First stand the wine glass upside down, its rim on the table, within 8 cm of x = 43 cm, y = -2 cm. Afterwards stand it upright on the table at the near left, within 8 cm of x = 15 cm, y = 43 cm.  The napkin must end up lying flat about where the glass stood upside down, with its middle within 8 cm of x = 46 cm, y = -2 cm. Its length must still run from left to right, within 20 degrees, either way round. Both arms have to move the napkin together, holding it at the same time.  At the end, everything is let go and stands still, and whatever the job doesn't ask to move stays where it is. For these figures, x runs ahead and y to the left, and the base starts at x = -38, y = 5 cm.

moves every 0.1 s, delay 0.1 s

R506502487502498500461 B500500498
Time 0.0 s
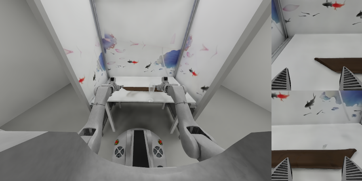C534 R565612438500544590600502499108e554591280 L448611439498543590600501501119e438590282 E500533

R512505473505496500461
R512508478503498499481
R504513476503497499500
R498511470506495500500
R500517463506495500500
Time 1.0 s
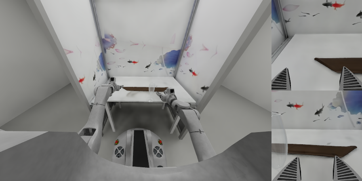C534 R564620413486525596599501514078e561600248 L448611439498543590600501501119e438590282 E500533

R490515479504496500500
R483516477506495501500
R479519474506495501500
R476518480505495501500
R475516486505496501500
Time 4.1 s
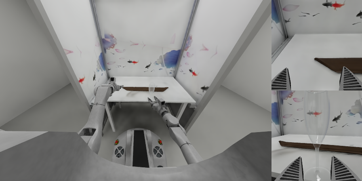C534 R542633414474509596597500526064e556599250 L448611439498543590600501501119e438590282 E500533

R496497518500500500492
R497497511500500500492
R498500509500500500492
R499502506500500500492
R500500502500500500492
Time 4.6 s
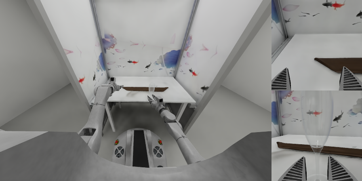C534 R540632420474509596597500526048e555599256 L448611439498543590600501501119e438590282 E500533

R500500500500500500492
R500500500500500500492
R500501500499500500492
R500501500499500500492
R500501499500500500492
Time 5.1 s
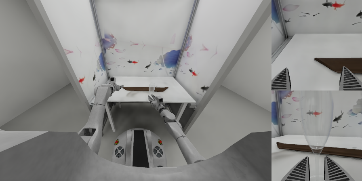C534 R540632420474509596597500526030e555599257 L448611439498543590600501501119e438590282 E500533

R500502499500500500492
R500501500500500500492
R500500500500500500492
R500500500500500500492
R500500500500500500492
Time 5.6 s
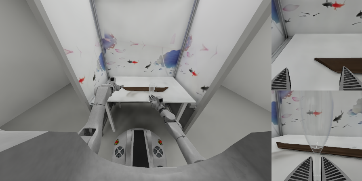C534 R540632420474509596597500526014e555599257 L448611439498543590600501501119e438590282 E500533

R500500500500500500493
R500500500500500500495
R500500500500500500495
R500500500500500500495
R500500500500500500495
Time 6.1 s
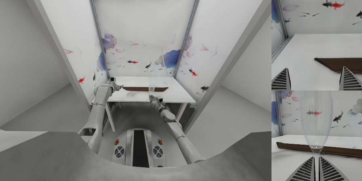C534 R540632420474509596597500526009e555599256 L448611439498543590600501501119e438590282 E500533

R500494500500500500506
R500488500
R500480499
R501475498
R502485499
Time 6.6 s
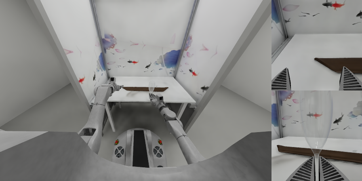C534 R540623420474508596596500526009e555599255 L448611439498543590600501501119e438590282 E500533

R502498499
R503502499
R503502499
R502502500
R502501500
R502501500
R502501500
hold
B505499500
B510498499
B515497499
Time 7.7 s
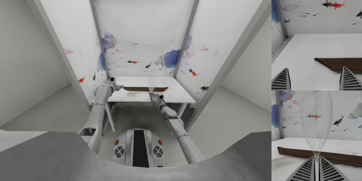C534 R540623421474509596596500526009e555599255 L448611439499543590600501501119e438590283 E500533

B518495499
B520495499
B521494498
B521494498
B522494499
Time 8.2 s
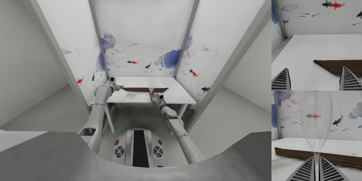C533 R539624424473509596596500528009e557600258 L447612441497543590600501502119e438591284 E500533

B522494499
B522494499
B521494499
B521494498
B521494498
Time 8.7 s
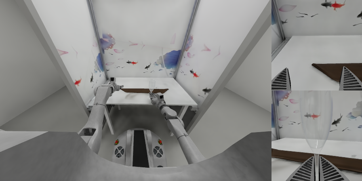C534 R541625422474509596597500526009e555601255 L449613440499543590600501501119e438592284 E500533

B521494499
B522494499
B522494499
B522494499
B521494499
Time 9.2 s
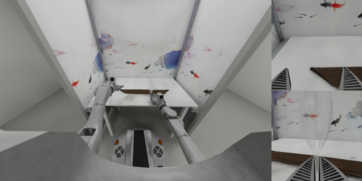C534 R541625424474509596597500526009e556601258 L449613443499543590600501501119e439593286 E500533

B521494498
B521494498
B521494498
B522494499
B522494499
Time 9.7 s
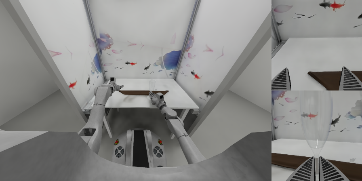C533 R540627422474509596596500526009e555604256 L447615440498543590600501501119e437595283 E500533

B522494499
B521494499
B521494499
B521494498
B521494498
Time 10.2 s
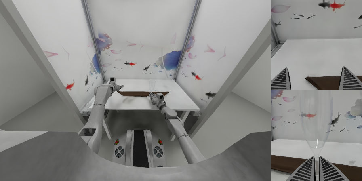C534 R539622420474509596597500526009e553599254 L447610439499543590600501500119e435590283 E500533

B522494498
B522494499
B522494499
B522494499
B521494498
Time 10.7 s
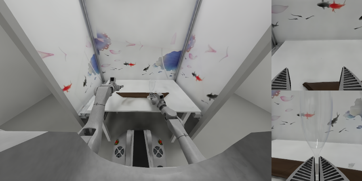C533 R540620422474509596596500526009e555596255 L448608440498543590600501501119e438588283 E500533

B521494498
B521494499
B521495499
B521495499
B522494499
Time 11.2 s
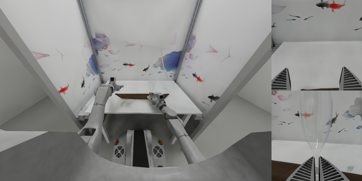C533 R541620424474509596596500526009e557596257 L449607442498543590600501501119e439587285 E500533

B522494499
B522494498
B522494498
B521494499
B521494499
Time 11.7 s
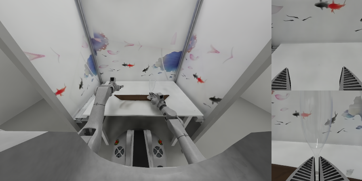C534 R539624422474509596596500527009e555600255 L447611440498543590600501501119e437591283 E500533

B521494499
B521494499
B521494498
B522494498
B522494498
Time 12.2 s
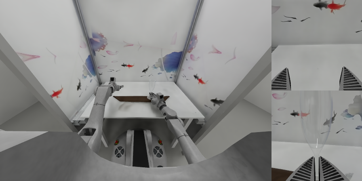C533 R539621422475509596597500525009e552597255 L447609442500543590600501499119e435588285 E500533

B522494499
B522494499
B521494499
B521494499
B521494499
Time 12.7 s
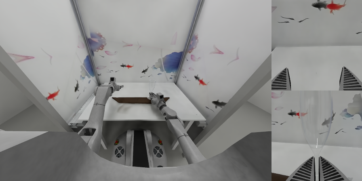C534 R541620420474509596597500526009e555597254 L449608439499543590600501500119e437588283 E500533

B521494498
B522494498
B522494498
B522494499
B522495499
